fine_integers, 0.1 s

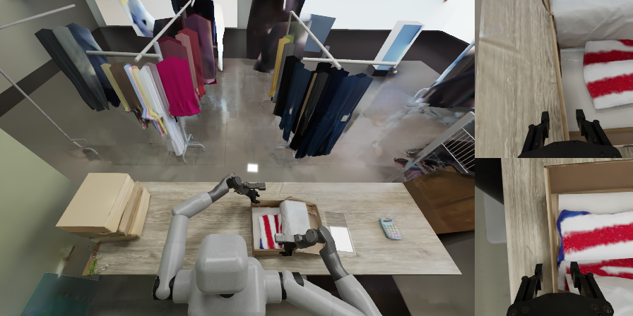R 186 -283 124, 1 46 -89, 100 -3 -1, 39. L 486 -179 124, -2 -64 -77, -100 2 1, 39. Camera -49 -28 1214, 63 -1 -78, 0 -100 1
18589,-28284,12411,-19861,-19181,-4771,3896,48604,-17910,12415,17932,-18327,6419,3868

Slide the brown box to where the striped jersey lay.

18592,-28036,11343,-19790,-19283,-4914,3129,48870,-17887,11332,17872,-18357,6546,3127
